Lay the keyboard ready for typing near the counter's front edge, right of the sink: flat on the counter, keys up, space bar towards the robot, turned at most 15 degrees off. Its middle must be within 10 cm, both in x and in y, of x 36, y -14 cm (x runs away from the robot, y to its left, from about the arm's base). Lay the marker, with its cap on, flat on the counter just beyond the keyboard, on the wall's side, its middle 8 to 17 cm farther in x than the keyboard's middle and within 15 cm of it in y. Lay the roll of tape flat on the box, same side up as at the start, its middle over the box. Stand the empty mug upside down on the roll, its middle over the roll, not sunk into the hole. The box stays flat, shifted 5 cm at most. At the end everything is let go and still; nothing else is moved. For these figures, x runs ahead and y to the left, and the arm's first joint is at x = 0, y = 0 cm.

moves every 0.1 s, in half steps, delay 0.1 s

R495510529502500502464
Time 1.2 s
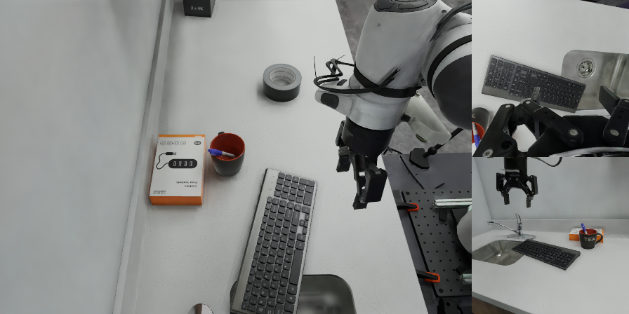C553 R552655346499598481514481403083e670572367

R491520557502502502464
R486530584504502504466
R485526576505500506475
R484528580505500506484
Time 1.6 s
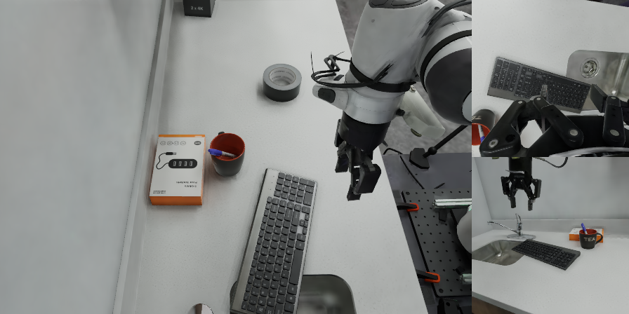C553 R551657352499598481512482403058e670572367

R484530582505500508493
R481532594507500507500
R485526578507498507500
R486528580507498505500
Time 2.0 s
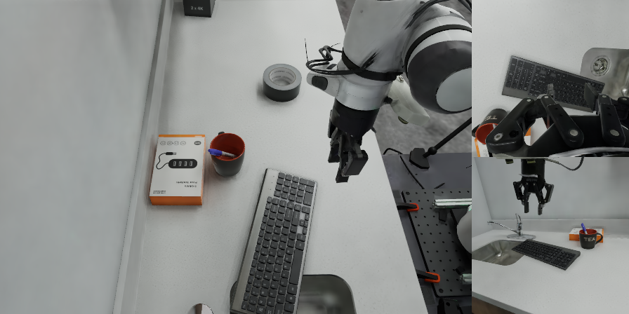C553 R549661363497598482511483402046e668572368

R484528582507498507500
R481532594507500507500
R485526578507498505500
R486528580507498505500
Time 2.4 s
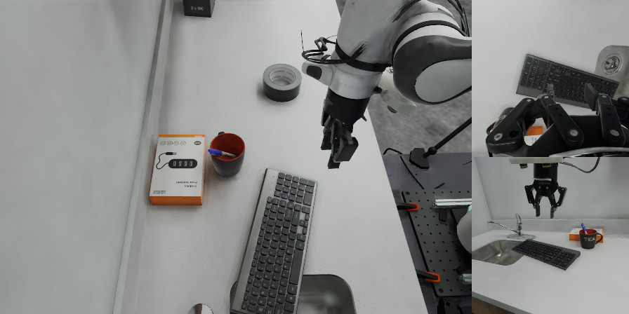C553 R548664374495599484511485402046e666572369

R482530584507498505500
R479532594507500507500
R483526578507498505500
R484526582507498505500
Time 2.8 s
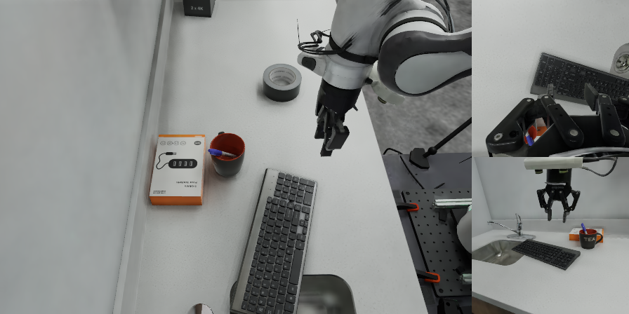C553 R546668385493599485510486401046e663572369

R482526586507498505500
R479528596509500507500
R482520580507498505500
R480522584509498505500
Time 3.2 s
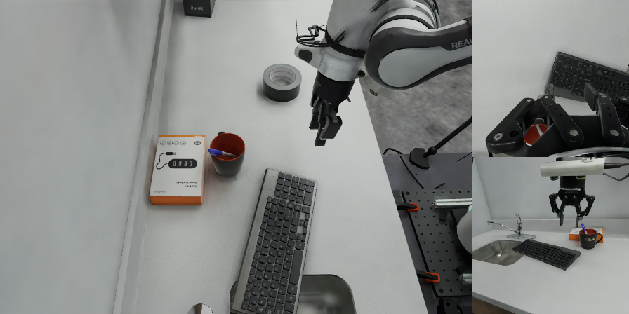C553 R545673395491599487509488401046e660572370

R476522589509498505500
R473526599509500505500
R478520582506500503500
R476522585506500503500
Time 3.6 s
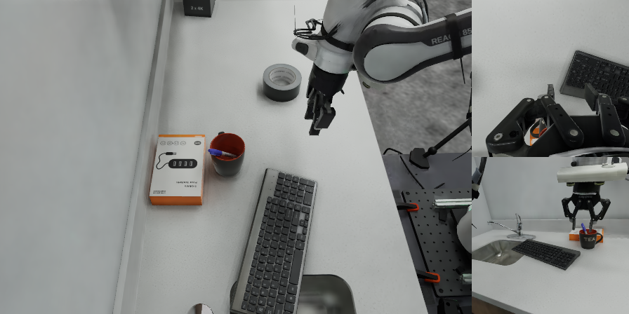C553 R544677406489599489509490401046e655572372

R472522587507498505500
R471524597505498508500
R473520579503500506500
R474522581503500506500
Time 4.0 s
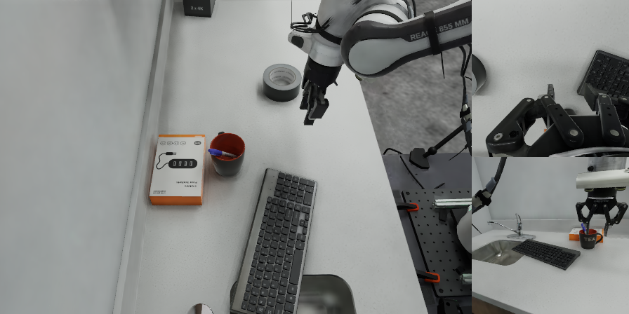C553 R542680417488599492508493401046e650573373

R470522585503500508500
R469526593505500508500
R473520577503500506500
R474522581503500506500
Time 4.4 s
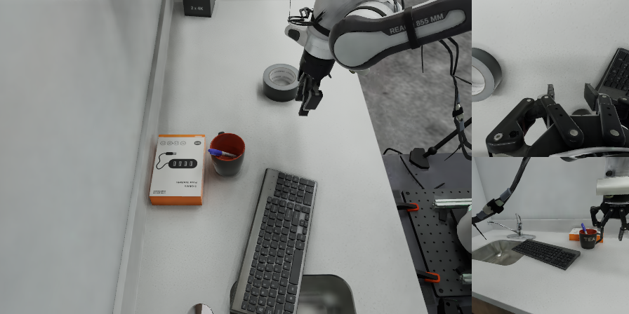C553 R540684428486599493507494400046e643575375

R470524585505500508500
R469526597505500508500
R474520581505500508500
R472522585505500506500
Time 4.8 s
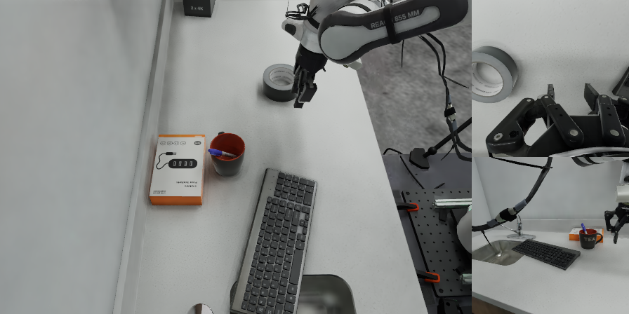C553 R539688438485599495507496400046e637577377

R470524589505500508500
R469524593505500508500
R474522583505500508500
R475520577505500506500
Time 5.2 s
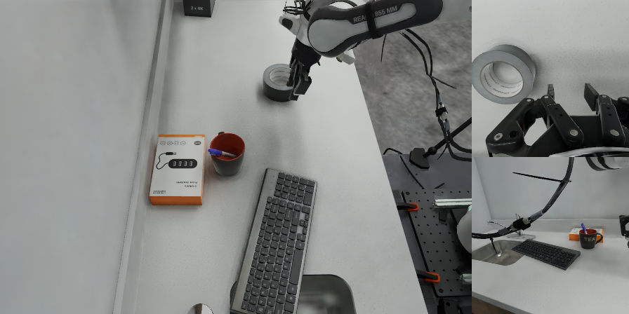C553 R537692449483598496506497400046e630580379

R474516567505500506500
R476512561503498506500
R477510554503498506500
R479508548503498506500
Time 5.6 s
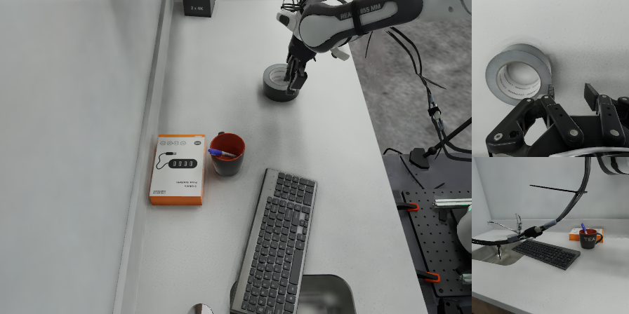C553 R535695457482598497505498400046e625583382

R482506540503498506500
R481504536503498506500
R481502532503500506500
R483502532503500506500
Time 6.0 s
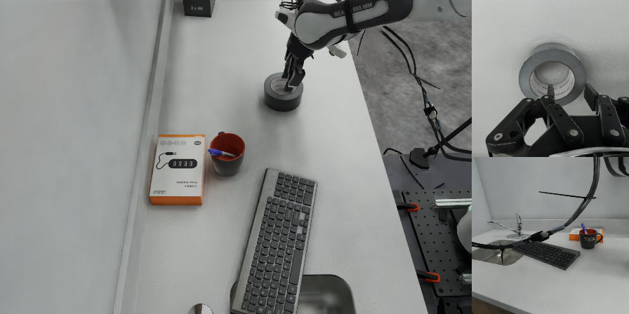C553 R535696461481598498505499400046e622584384

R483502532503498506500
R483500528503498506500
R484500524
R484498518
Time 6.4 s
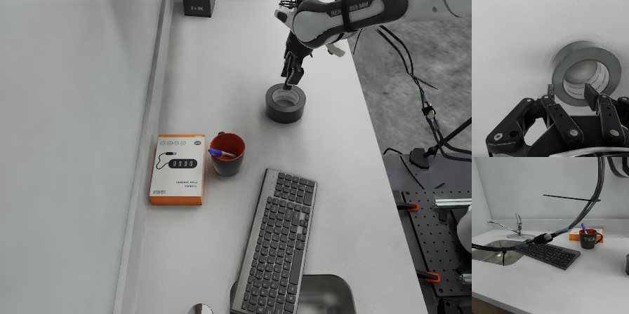C553 R534697463481598499505499400046e621585385

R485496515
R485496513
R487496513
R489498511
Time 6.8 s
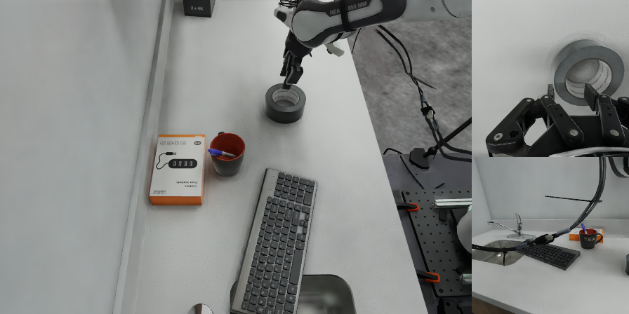C553 R534697464480598499505500400046e620586385

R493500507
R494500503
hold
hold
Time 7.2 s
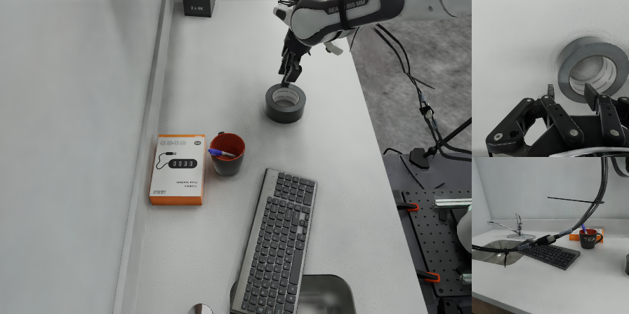C553 R533697466479598499505500400046e620586385

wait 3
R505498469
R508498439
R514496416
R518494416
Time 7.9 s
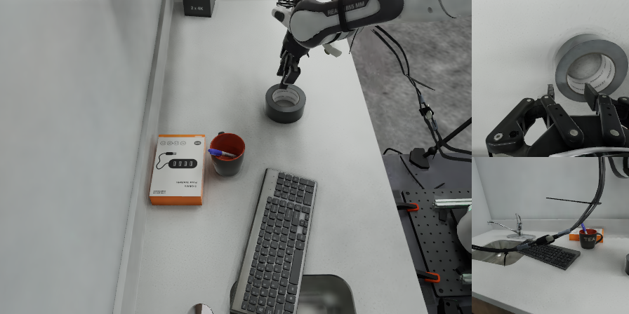C553 R531697463478598499506500400046e620586385

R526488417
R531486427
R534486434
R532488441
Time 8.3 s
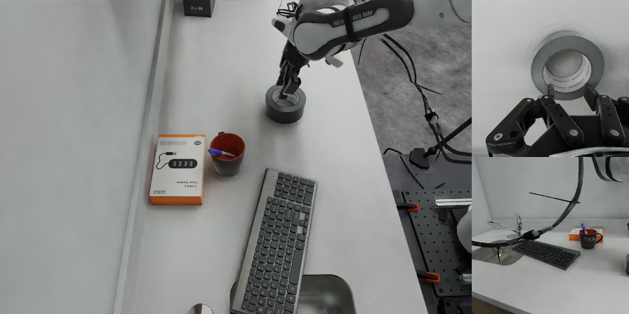C553 R531697454478597498507500400046e623583382

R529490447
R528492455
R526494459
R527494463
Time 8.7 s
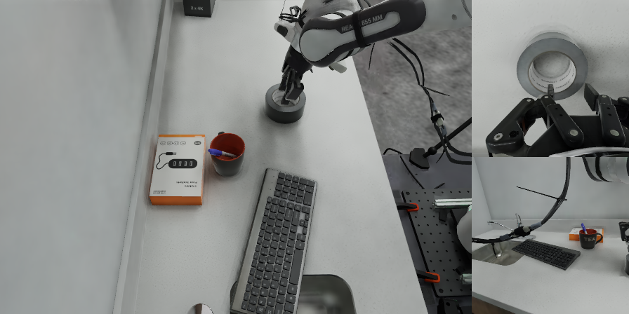C553 R532697448477597498506500400046e626581380

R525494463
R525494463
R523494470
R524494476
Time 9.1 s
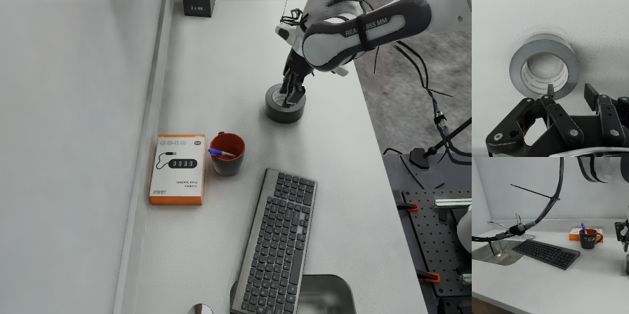C553 R532697445478597498506500400046e628580379

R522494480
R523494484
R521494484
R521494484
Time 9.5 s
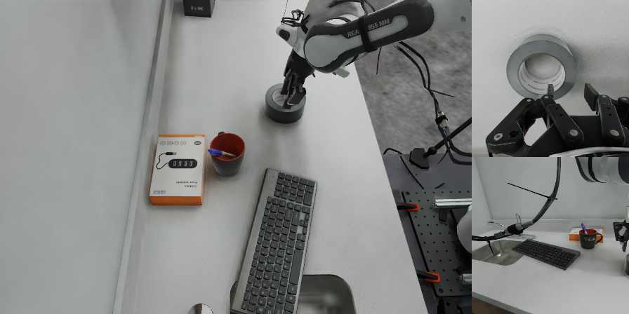C553 R533696445478597498506500400046e629580378

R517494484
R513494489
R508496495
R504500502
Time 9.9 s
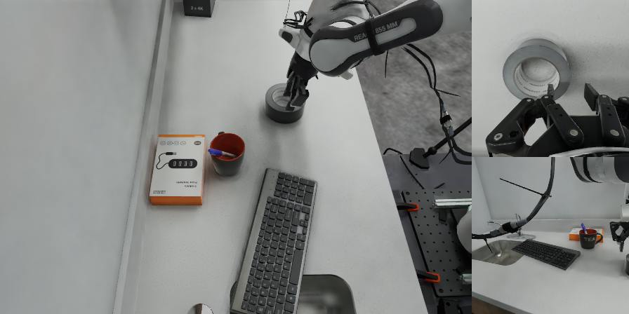C553 R535696442478598499506500400046e631579378

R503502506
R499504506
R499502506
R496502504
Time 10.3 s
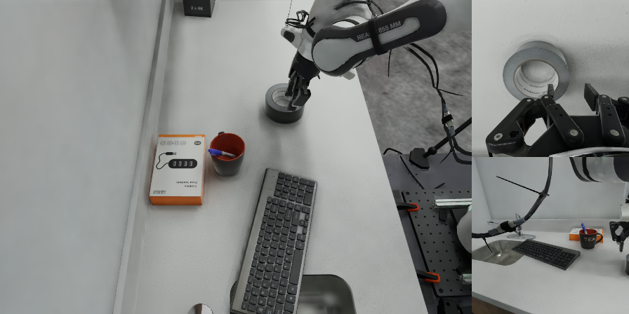C553 R536695442478598499505500400046e632578378

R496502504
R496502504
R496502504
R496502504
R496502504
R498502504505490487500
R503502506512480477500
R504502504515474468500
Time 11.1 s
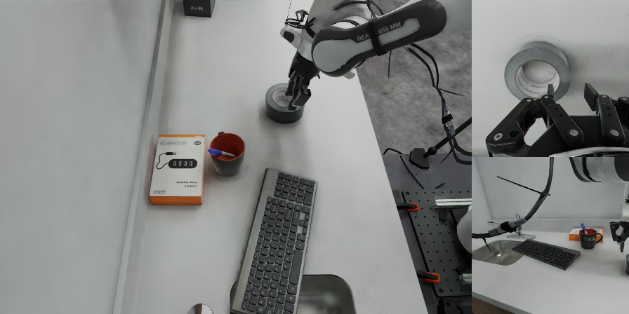C553 R536695443481598501508502400046e631579377

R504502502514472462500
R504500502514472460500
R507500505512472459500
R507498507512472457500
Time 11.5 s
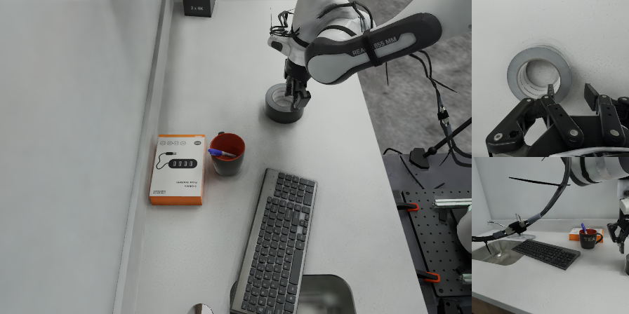C553 R537696443496600508525508403046e628580377

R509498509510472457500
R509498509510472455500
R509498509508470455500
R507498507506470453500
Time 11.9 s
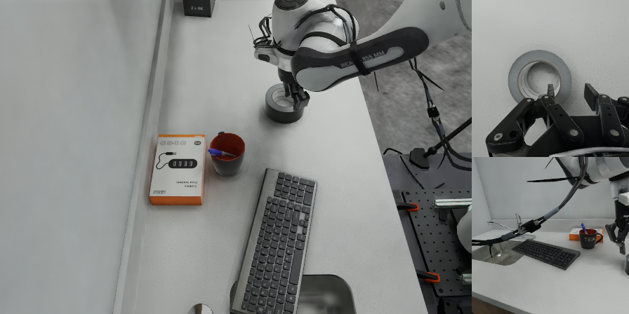C553 R539695443515598515540508409046e622583376

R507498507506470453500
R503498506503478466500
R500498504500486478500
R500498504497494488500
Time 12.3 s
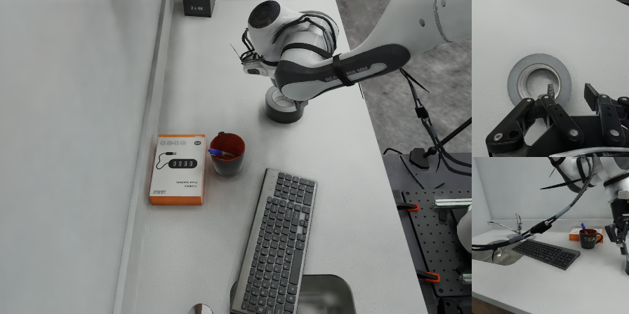C553 R539696444530593523553504415046e615587374

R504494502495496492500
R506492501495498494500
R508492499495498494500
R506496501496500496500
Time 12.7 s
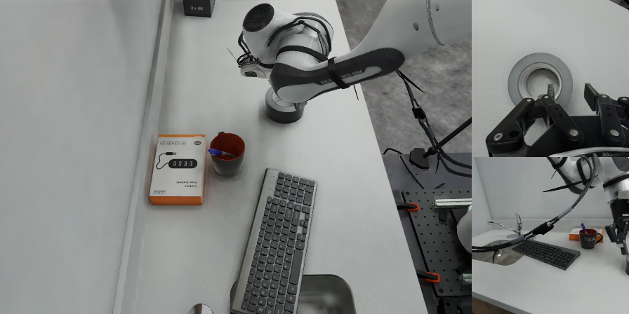C553 R539695444533592523554502416046e613588374

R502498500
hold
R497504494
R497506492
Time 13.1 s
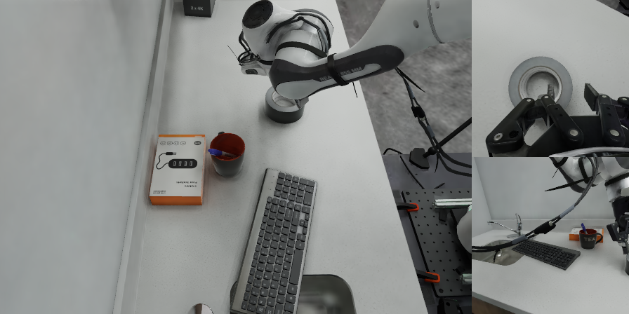C553 R540694445534591523555500416046e613588375

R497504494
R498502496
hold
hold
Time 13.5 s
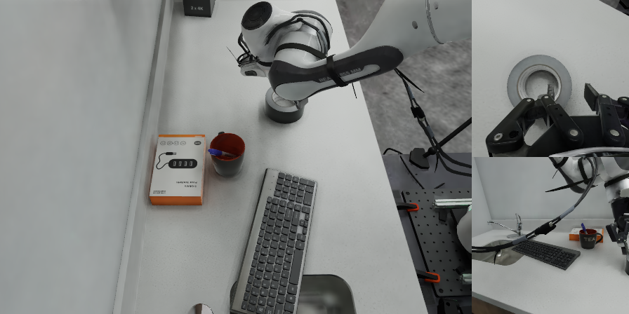C553 R540695444534591522555500416046e613588375

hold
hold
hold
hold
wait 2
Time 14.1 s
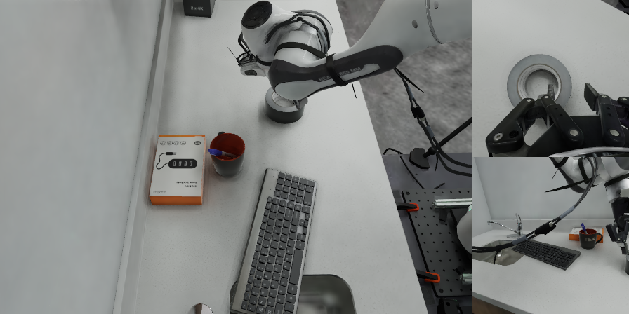C553 R540695444534592522554500416046e613588375

R504528500
R508554499
R510572501
R511582505
R509570505
R506556503
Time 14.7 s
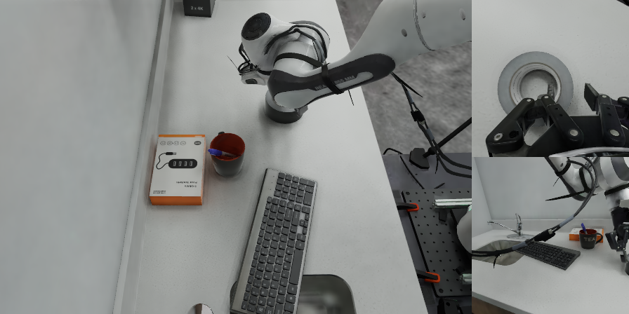C553 R541703444535591521554498416046e610590375

R502536502
R500522500
R500514498503500506460
R500510498503500506460
